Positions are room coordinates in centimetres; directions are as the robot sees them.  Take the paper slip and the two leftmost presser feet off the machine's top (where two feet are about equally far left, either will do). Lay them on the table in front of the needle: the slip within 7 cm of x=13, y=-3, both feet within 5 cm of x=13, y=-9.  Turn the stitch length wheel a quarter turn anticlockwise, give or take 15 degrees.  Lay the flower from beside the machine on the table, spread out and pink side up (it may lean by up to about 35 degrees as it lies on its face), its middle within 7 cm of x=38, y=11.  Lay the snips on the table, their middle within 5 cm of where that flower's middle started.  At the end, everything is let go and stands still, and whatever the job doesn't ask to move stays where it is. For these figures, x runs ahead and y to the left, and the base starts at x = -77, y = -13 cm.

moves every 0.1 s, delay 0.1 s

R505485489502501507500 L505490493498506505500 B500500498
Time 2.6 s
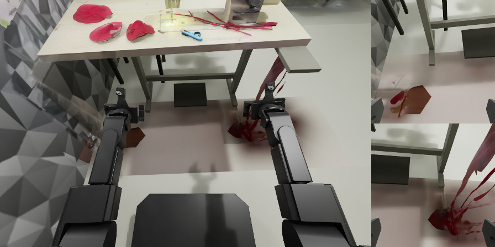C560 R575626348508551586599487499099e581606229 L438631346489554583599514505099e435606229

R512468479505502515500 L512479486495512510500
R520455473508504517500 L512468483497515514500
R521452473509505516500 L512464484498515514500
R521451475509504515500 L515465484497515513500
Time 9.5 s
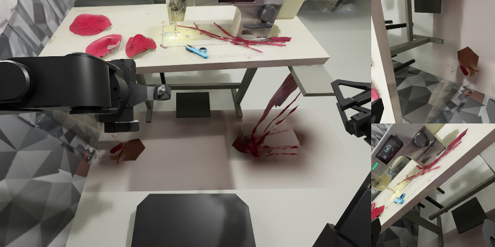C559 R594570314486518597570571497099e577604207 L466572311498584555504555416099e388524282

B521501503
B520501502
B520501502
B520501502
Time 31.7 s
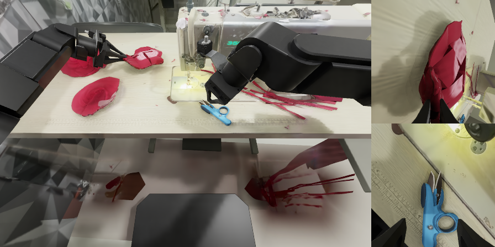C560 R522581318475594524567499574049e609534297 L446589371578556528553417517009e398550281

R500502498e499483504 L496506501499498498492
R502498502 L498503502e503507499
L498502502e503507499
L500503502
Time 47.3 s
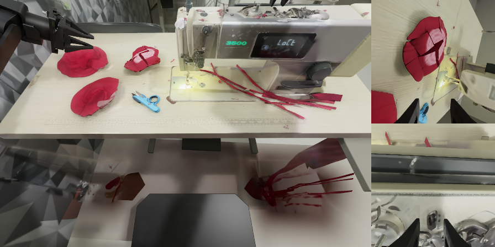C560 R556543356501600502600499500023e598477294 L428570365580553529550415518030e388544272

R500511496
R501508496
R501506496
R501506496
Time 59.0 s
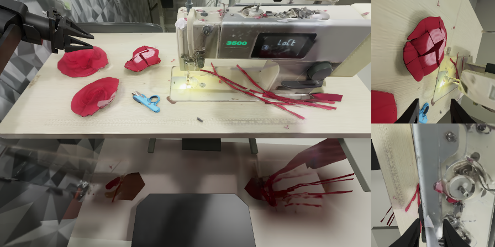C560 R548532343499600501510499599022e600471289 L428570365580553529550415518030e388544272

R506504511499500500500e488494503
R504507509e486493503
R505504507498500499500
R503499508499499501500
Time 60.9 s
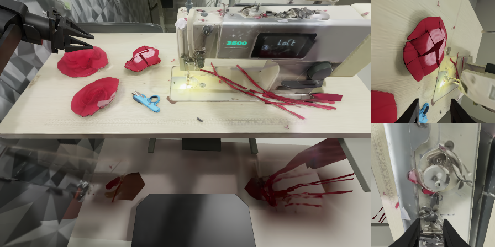C560 R551534349499600500507500600022e596471292 L428570365580553529550415518030e388544272

R503521501500498499500
R502516499
R502510499
R502508499501498500500
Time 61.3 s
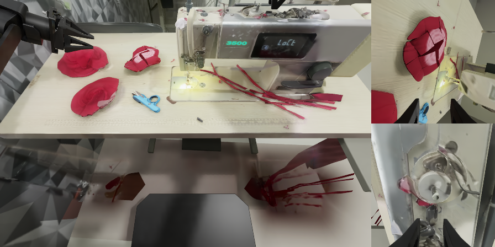C560 R551541350500600499506501600022e596475294 L428570365580553529550415518030e388544272

R501507498
R500506497
R500506498
R500507498
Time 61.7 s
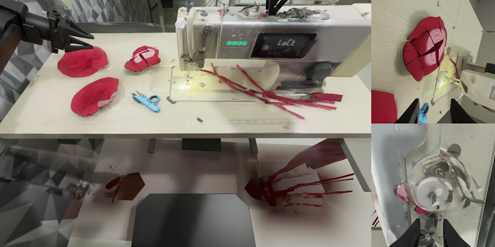C560 R551543350500600499504501600022e596476294 L428570365580553529550415518030e388544272

R501507498
R501504498
R501503497
R502503497
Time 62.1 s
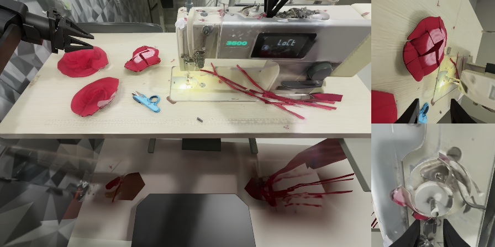C560 R551544350500600500504500600022e596477295 L428570365580553529550415518030e388544272

R502503497
R502503497
R502503497
R502503497
R502503498
R501503499
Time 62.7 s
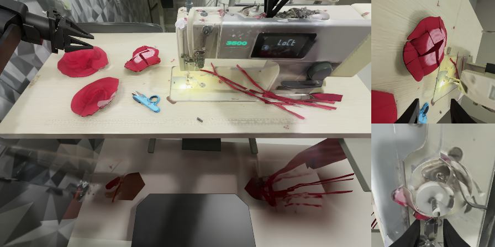C560 R551544350500600500504500600022e597477294 L428570365580553529550415518030e388544272

R501502499
R501502499
R501502499
R501502499
R501502499
R501502499
R501502499
R500502499
R500502499
R500502499
R500502499499499500484
R500502499499499500484
R501502502500502500492
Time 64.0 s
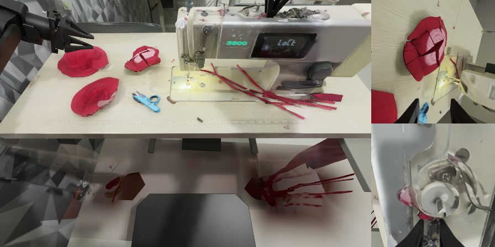C560 R551544349500600500502500600013e597477294 L428570365580553529550415518030e388544272

R501499503
hold
hold
R499493504
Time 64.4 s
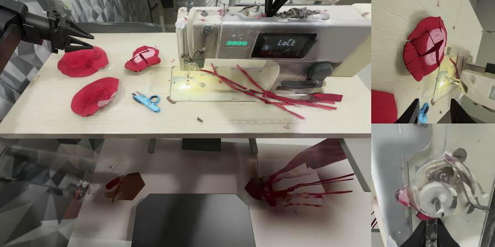C560 R551544349500600500503500600010e597477294 L428570365580553529550415518030e388544272

R497486506500500500504
R497478507
R497469508
R488468495503500501500
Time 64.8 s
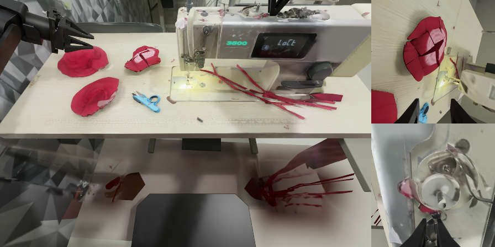C560 R552542348500600496504504600010e597475293 L428570365580553529550415518030e388544272

R481468482504500501500
R482475476503498500500
R482486471502497500500
R483492469
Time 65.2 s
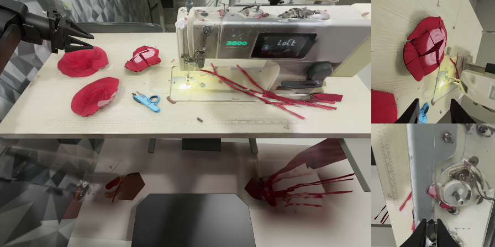C560 R547536343500600499505501600010e597470290 L428570365580553529550415518030e388544272

R484492464
R483491464
R483492464
R483493463
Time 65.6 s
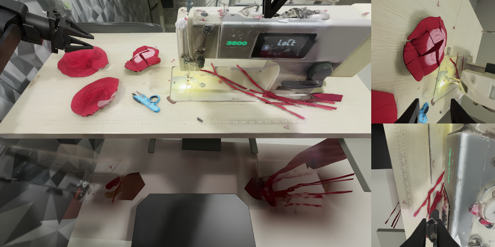C560 R540537328500600499505501600010e599466286 L428570365580553529550415518030e388544272

R481495465
R479498467
R477500468
R474506473
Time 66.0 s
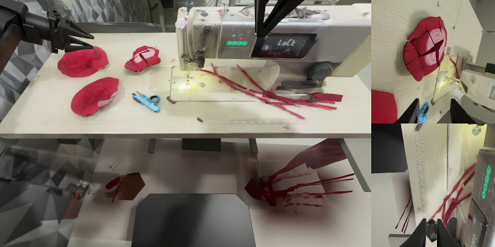C560 R535539317499600498507502600010e599464284 L428570365580553529550415518030e388544272

R470511479501496499500e482501512
R468515482501496499500e478506517
R469521489501497500500
R471522495501497500500
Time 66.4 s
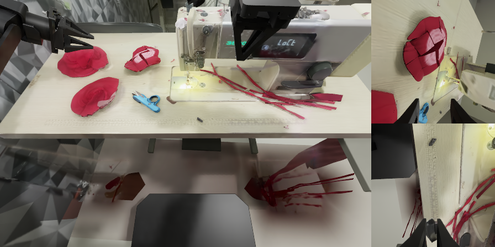C560 R526546310499600498507502600010e594465288 L428570365580553529550415518030e388544272

R470522499501497500500
R471524502e475520523
R472524504e476524523
R469524504
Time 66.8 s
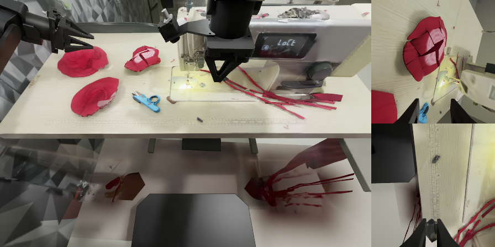C560 R516560308500600497505503600010e583473297 L428570365580553529550415518030e388544272

R471522508
R473523510503499500500
R476527509e479529517
R481530510e484535517
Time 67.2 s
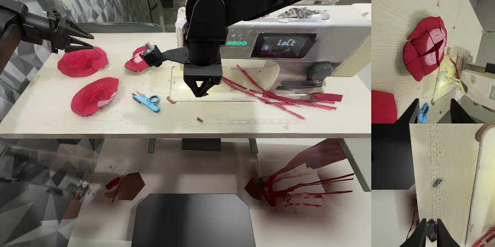C560 R509570309500600498504502600010e576481304 L428570365580553529550415518030e388544272

R481531507
R483528510
R488514509
R493514509e496520506
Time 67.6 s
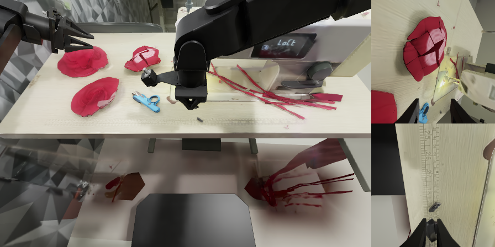C560 R504584309500600497503503600010e571495310 L428570365580553529550415518030e388544272

R494515511e500523505
R492519507
R493512510
R495506513503501501500
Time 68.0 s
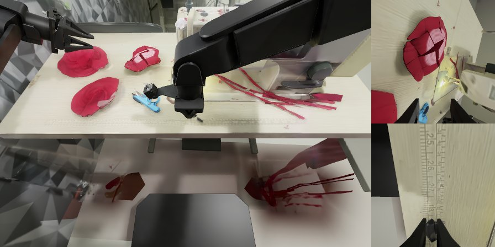C560 R504592309500600497503503600010e571504312 L428570365580553529550415518030e388544272

R496505512503501500500e500511502
R496504509e501513502
R493502507
R493498511503501502500
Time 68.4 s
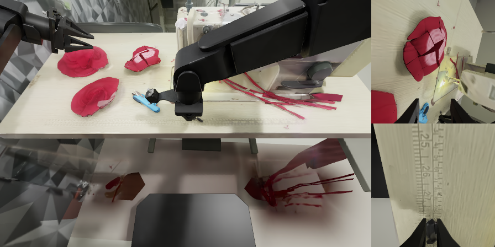C560 R504596309501600497502503600010e571508312 L428570365580553529550415518030e388544272

R494499512503501502500
R495500510503501501500
R495500510
R495499510e500506500
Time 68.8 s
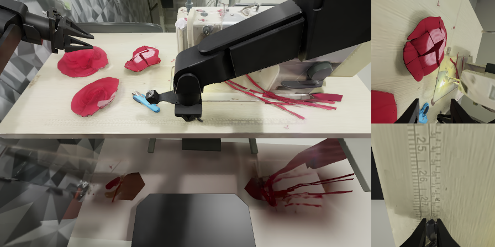C560 R503598310500600497502503600010e571510312 L428570365580553529550415518030e388544272

R496498510502501500514e501505500
R494496507501502502512
R495494509502502501509
R496494509
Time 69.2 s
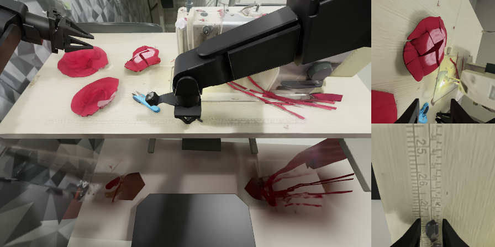C560 R503599310501600498502502600021e571512312 L428570365580553529550415518030e388544272

R496494509
R496494509
R496494508
R497496505
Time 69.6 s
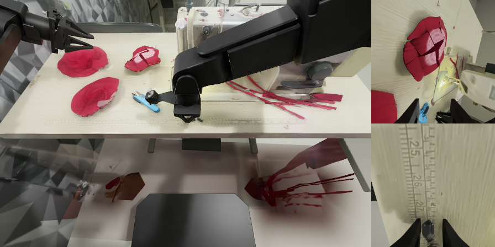C560 R502599311500600499503501600021e571512312 L428570365580553529550415518030e388544272

R499497504
R499497503
R499498502
hold
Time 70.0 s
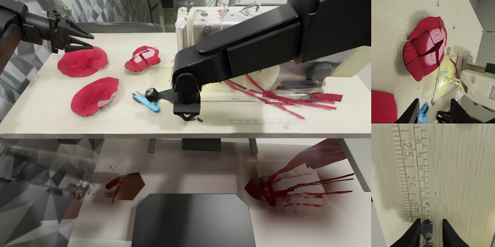C560 R502598312500600499504501600021e571512312 L428570365580553529550415518030e388544272

hold
hold
R503479500500501500500
R507458500500504500500
R512451500501510502500
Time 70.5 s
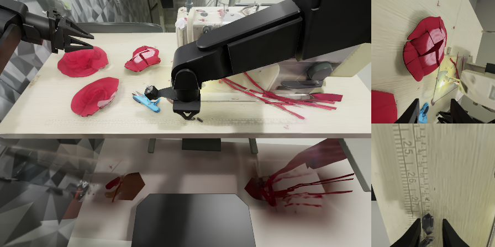C560 R502591313501600499507501600021e574508312 L428570365580553529550415518030e388544272

R521460497500516501500
R526468493499517500500
R523468492499516501500
R522464495500516501514e523469485
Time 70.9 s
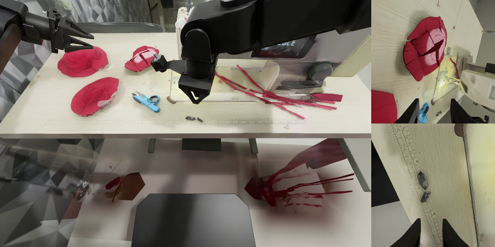C560 R510578314500600500530500595021e582499308 L428570365580553529550415518030e388544272

R523465498500517500514e521467483
R524466501501517499509
R525469501499518500500
R524468503499518501500
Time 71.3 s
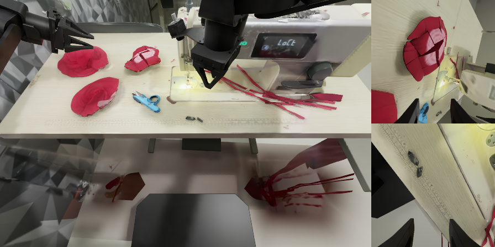C560 R520562315500600499558501582034e590486302 L428570365580553529550415518030e388544272

R521465505501517501500e517471479
R521466505501518500500e514470478
R524466508502518498500
R525473507499518500500
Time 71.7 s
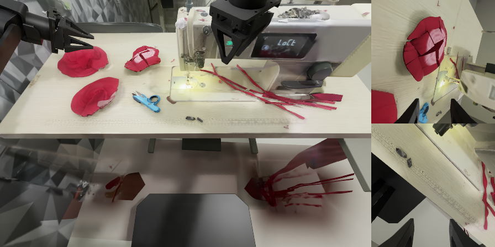C560 R527547318501600501577499564034e597477294 L428570365580553529550415518030e388544272

R525475511499519501500
R525475516500520501500
R525478519501521501500
R527485521500521501500
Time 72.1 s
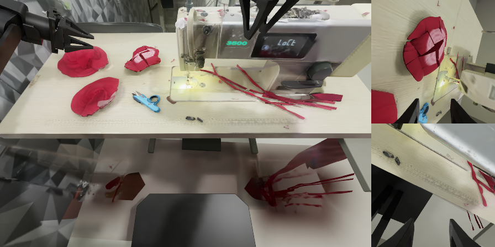C560 R536538323500600501591499542034e602473289 L428570365580553529550415518030e388544272

R529489522499520501500
R530496523499520500500
R527499521499517500500
R522501518499514500500
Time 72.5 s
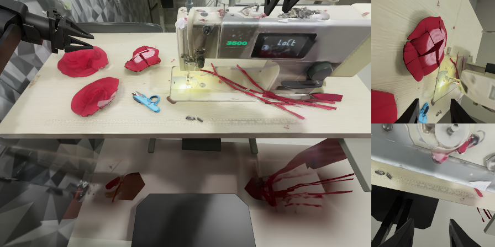C560 R546534331500600501598500519034e604471286 L428570365580553529550415518030e388544272

R514501511499509500500
R512502509499507500500
R513503508499507500500
R514504509499507500500
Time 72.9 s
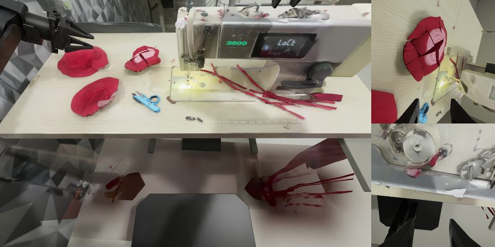C560 R549534335500600501600500510034e605471286 L428570365580553529550415518030e388544272

R513504508499506500500
R512505506499506500500
R511505505499506499500
R511505505499505499500
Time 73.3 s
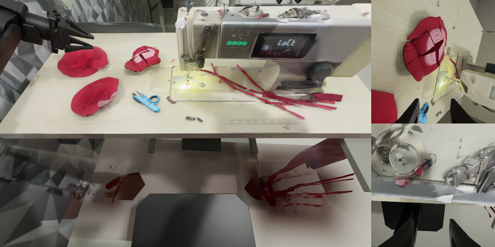C560 R552534338500600501600500502034e605472286 L428570365580553529550415518030e388544272

R510505506499505500500
R509505505499504500500
R507505503
R506506500
